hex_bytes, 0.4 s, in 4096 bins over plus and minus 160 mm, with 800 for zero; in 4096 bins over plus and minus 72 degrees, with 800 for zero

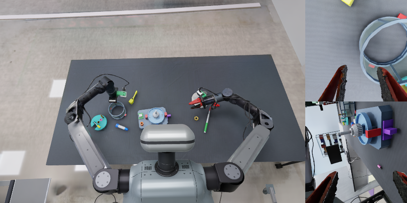R 237 1017 414, -92 35 -17, 37 93 -9, 59. L -286 1072 491, 1 100 0, -2 0 -100, 35. Camera 1189, -2 92 40, 100 2 0

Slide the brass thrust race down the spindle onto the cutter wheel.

7ED8DE80B7B682875A59B8008008008008008009E4
